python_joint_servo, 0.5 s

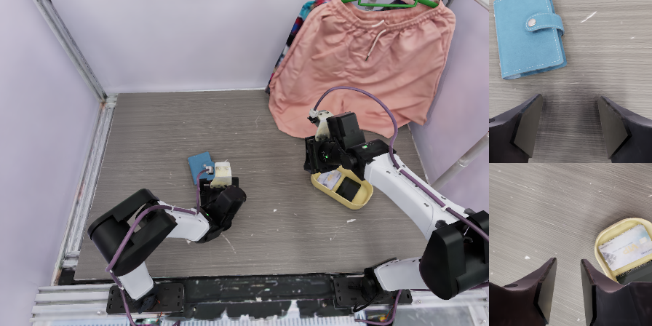R joints 19 83 61 -31 -8 5, 328 -165 143, 53 33 -79, 33 -93 -17, 29. L joints -49 102 34 27 -47 -28, 313 111 22, 88 8 -46, 6 -100 -7, 62. Camera -94 29 904, 49 0 -87, -3 -100 -1
right.servo_j([0.325, 1.441, 1.070, -0.547, -0.138, 0.090])
right.gripper.move(0.029)
left.servo_j([-0.858, 1.777, 0.586, 0.464, -0.816, -0.482])
left.gripper.move(0.062)

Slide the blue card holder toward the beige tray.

right.servo_j([0.325, 1.441, 1.070, -0.550, -0.138, 0.090])
right.gripper.move(0.028)
left.servo_j([-0.838, 1.729, 0.609, 0.393, -0.863, -0.532])
left.gripper.move(0.090)
